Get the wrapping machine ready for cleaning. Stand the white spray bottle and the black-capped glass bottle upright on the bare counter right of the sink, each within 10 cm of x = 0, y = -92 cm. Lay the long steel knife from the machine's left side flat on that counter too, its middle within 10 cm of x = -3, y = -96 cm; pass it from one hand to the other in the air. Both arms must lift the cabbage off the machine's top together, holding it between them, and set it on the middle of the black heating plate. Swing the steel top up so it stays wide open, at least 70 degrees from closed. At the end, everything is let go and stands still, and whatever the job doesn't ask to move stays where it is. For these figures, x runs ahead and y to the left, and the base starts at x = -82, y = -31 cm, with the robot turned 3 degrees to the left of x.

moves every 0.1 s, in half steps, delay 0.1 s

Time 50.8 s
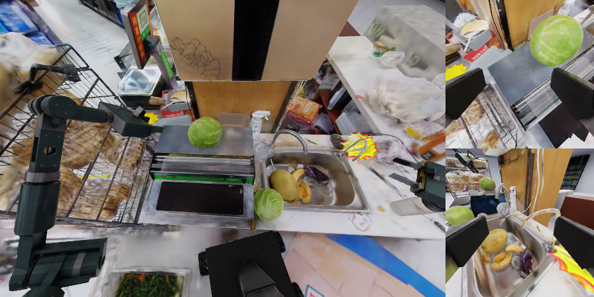C559 R673648312423516562563500578080e688633193 L433618348538579548578500438080e405600237 E500547

R405476567497494495490
R405478567496494491489e498508553
R405480567494494490492e501504562
R405480567494494490500
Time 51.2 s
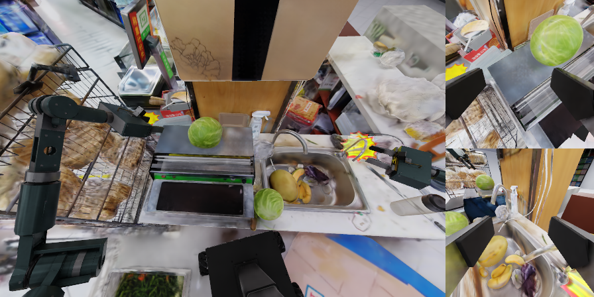C559 R653645327423522559561500579065e686635202 L433618348538579548578500438080e405600237 E500547

R401486566492494488500
R401488566492496488500
R402490564492498488500
R400492564493498486500
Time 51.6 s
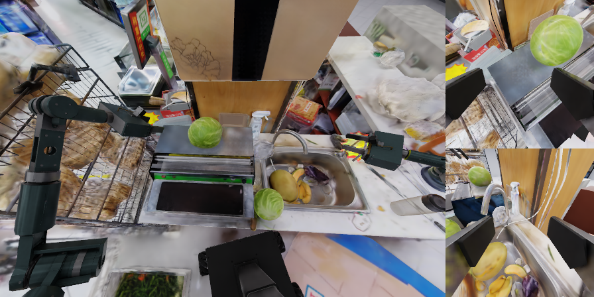C559 R632643341424532556559501581064e688633217 L433618348538579548578500438080e405600237 E500547

R400492564493496486500e485486593
R400490564492498488500e474488599
R399486566492498488500
R399490566492498488500
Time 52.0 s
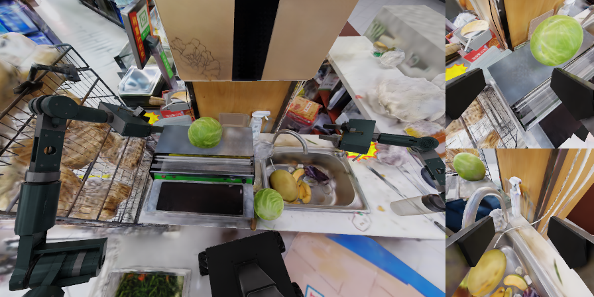C559 R611642355427544552558500581064e685629236 L433618348538579548578500438080e405600237 E500547

R399488568494498489500
R397486565492498488500
R397486565492498488500
R397486567492498488500
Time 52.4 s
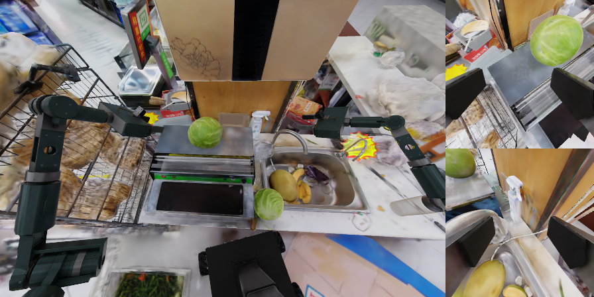C559 R591642369432555549558500582064e673625257 L433618348538579548578500438080e405600237 E500547

R397488567492498490500
R400492554497498495500
R403498540500496500500
R425504522503496505500
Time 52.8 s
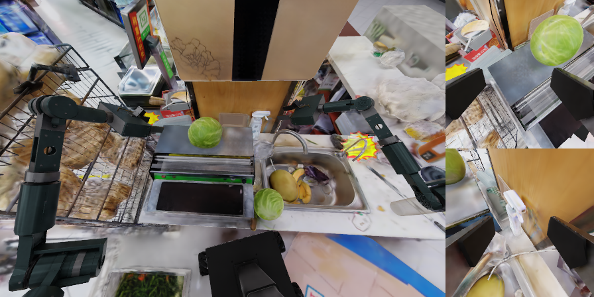C559 R570641381435561545557500582064e654619273 L432618348538579548579500438080e405600237 E500547

R447506507505496507500
R475506501
R494504501
R500500500
